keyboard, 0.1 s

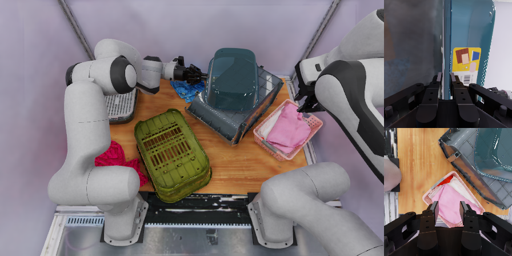R 346 549 412, -5 98 17, -6 -17 98, 34. L 56 781 753, 97 -3 -24, -3 -100 2, 11. Camera 953, -1 86 50, 100 1 0

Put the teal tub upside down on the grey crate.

R> x1 L> x8
